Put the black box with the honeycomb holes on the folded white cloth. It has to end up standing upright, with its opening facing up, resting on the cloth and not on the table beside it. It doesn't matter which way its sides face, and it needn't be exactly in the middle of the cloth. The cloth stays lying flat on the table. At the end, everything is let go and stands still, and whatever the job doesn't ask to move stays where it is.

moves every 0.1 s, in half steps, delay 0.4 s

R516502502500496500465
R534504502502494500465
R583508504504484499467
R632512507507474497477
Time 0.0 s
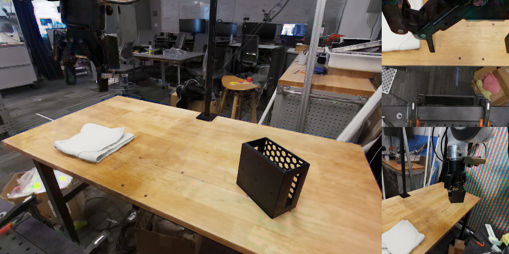C527 R448533351490598485410498544089e401432260

R670514510507468497487
R688516514506464499500
R693518517506462499500
R695520519504460499500
R695520519505460497500
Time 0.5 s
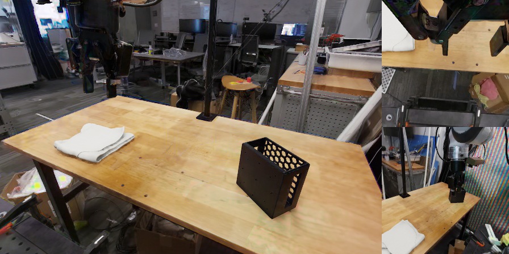C527 R457534351492599486407497537055e404431262

R696520520505460497500
R699520518505460497500
R699520518505460497500
R696522522507460497500
R695526526509460498500
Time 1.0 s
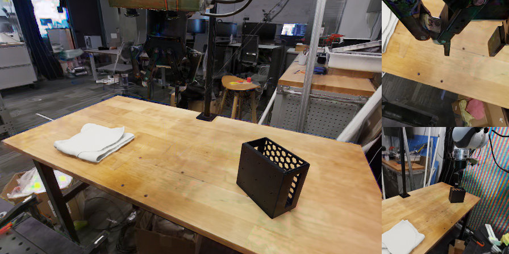C527 R490537352494599491401495516053e416430276

R693532525509460498500
R695538526508460500500
R691550525508462500500
R689560526509462498500
R656570525509466498500
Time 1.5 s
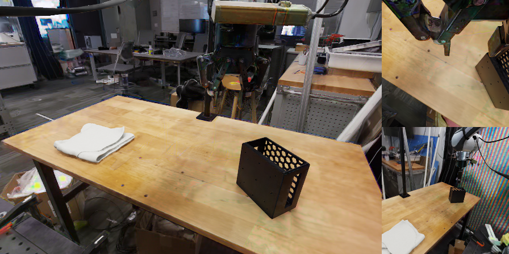C527 R523541353498600493400497492053e431434293

R628576525509470498500
R585564525506476499500
R554548524506482499500
R534522524507488497500
R522504521507492497500
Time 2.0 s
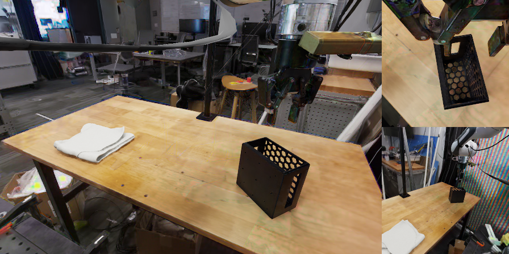C527 R553551354499600497405498470053e449445308

R517494516509496498500
R513490513509496498500
R512492511506498499500
R512494511506498499500
R510496508506498499500
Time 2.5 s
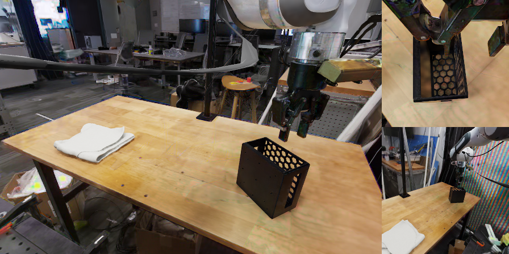C527 R560559355499600497407498463053e457452312

R507498506
R503502503
hold
hold
hold
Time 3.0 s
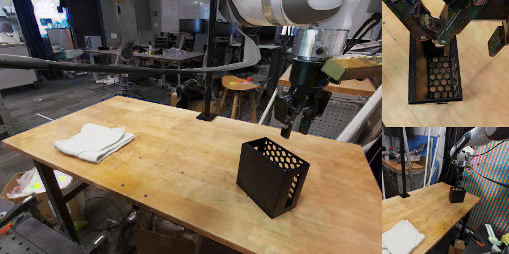C527 R561558356500600499408499462053e457452312

hold
hold
hold
hold
R494506499
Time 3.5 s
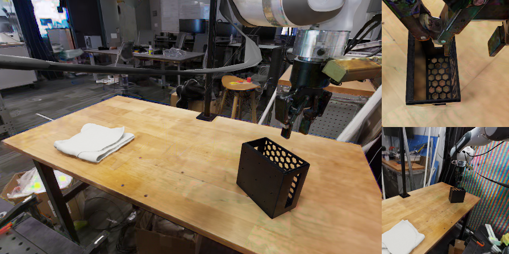C527 R562558357500600500408500461053e457453312

R491514496500498500500
R483536494500496500500
R475554492500494500500
R473570492500494500500
R477576493500492500500
R483566494500494500500
R487556495500494502500
R491538496
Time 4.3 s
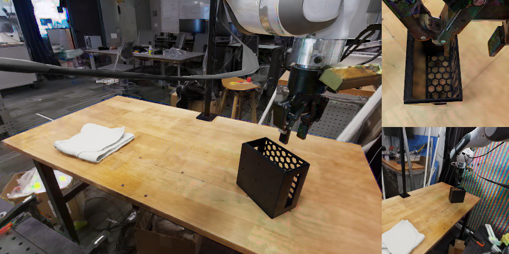C527 R561563357500600500408500460053e458453312

R493524496
R495512497
R495504497
R494500499
R492498498
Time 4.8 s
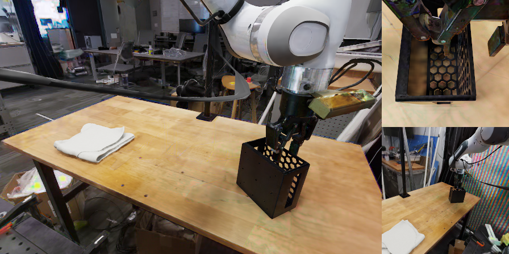C527 R559575356500600499410499457053e460456314

R492498498
R492498498
R493498496
R495498497
R495496497
R494496499
R494494499
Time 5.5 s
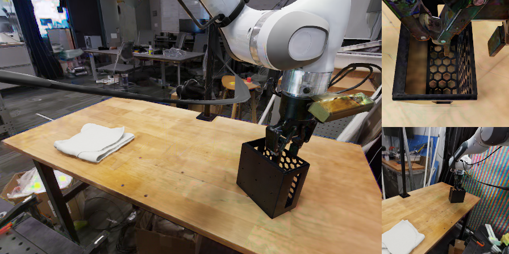C527 R559576356499600500410499456053e460457314

R496494499
R498496500
hold
hold
hold
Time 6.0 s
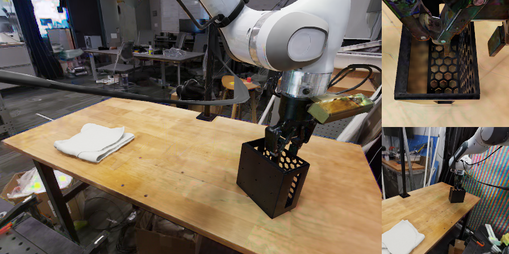C527 R558576356499600500410499456053e460456314

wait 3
R502502500500498500460
R502502500500498498460
R502502500500500500460
R500502500500500500460
R500500500500500500469
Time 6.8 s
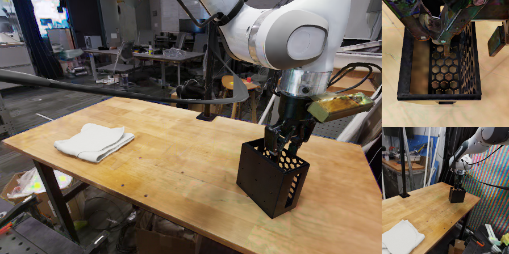C527 R558575356499600500410499456052e460456314

R500500500500500500479
R500500500500500500488
R500500500500500500495
R500500500500500500495
R500500500500500500495
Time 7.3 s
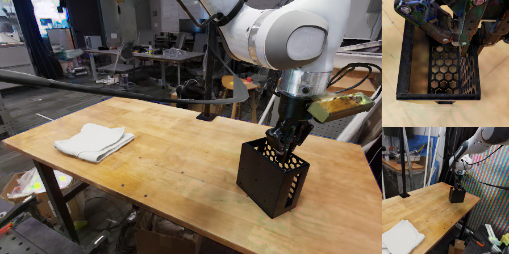C527 R558575356500600500410500456009e460456313

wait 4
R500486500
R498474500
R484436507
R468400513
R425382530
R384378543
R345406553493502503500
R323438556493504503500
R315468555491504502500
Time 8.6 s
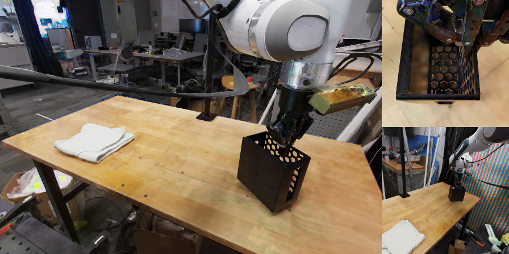C527 R558569358501600502411502455005e457453312

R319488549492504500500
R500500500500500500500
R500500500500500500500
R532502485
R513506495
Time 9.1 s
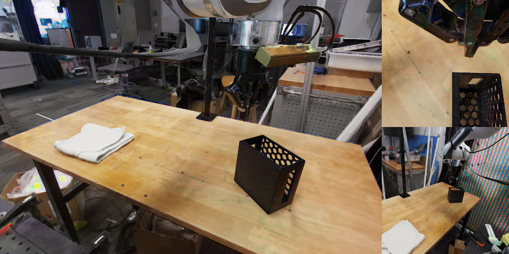C527 R531555372499600502411500454001e443442308

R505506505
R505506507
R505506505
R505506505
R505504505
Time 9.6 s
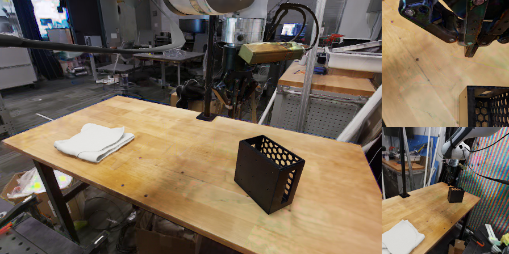C527 R527554373499600503412500453001e440440306

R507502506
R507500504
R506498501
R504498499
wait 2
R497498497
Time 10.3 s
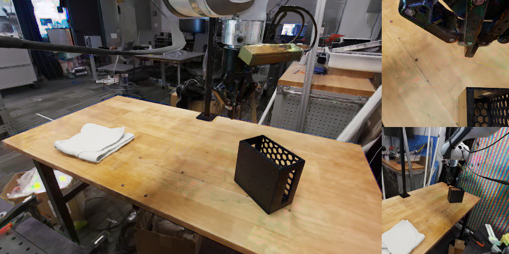C527 R527555374499600502412500453001e440440307

R494500499
R496500499
hold
hold
hold
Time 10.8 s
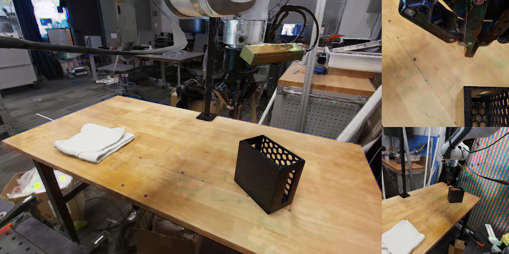C527 R528555374499600502412500453001e440440307

R507502489500500500540
R513504478500502500540
R529512453498502500540
R542518432498500500540
R551526417498500500532
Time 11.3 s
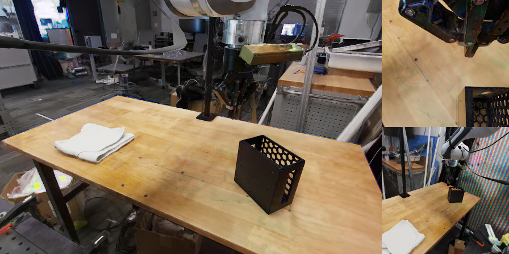C527 R528555374498600502412499453002e441440307

R555528410498498500523
R552538415500498498514
R550546423500498498505
R537568447
R526588467
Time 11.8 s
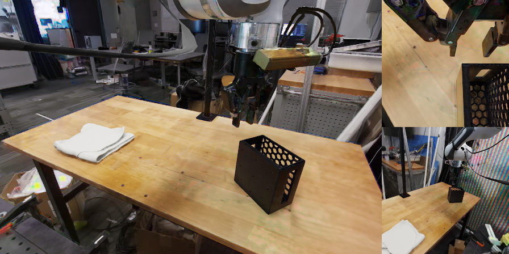C527 R534556364498600500410499456044e442441306

R513590487501498496500
R507586497
R506562501501498494500
R503542505503498495500
R503522505503498495500
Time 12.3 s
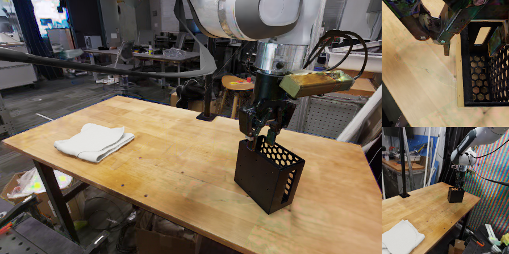C527 R541566352497600499410497457054e448444307

R501510504505498495500
R501504504505498495500
R501502504505496495500
R501504504505496495500
R499504504505496497500
